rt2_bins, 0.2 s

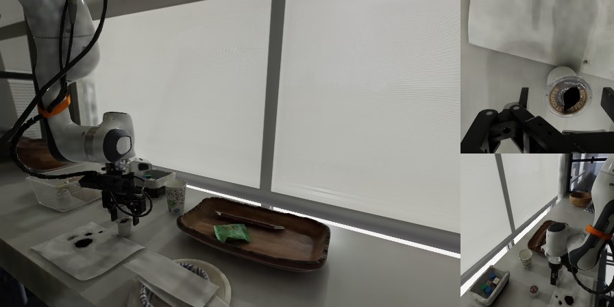R 439 176 43, 0 0 -100, -26 97 0, 78. Camera 0 -457 445, 84 48 -23, 50 -86 4

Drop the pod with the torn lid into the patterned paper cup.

0 129 128 127 128 128 128 30
